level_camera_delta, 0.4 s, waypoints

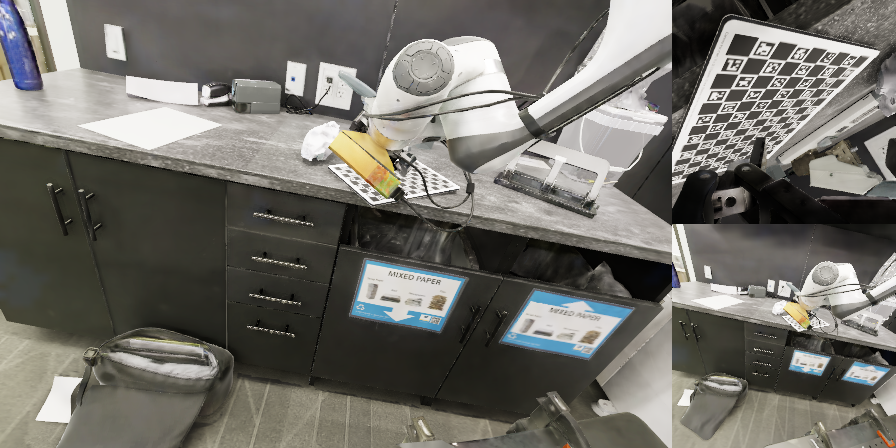R 132 248 702, 6 62 78, -82 -41 39, 88. Camera 347, 9 53 84, 99 -17 0

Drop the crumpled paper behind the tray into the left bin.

R395463596489507533501
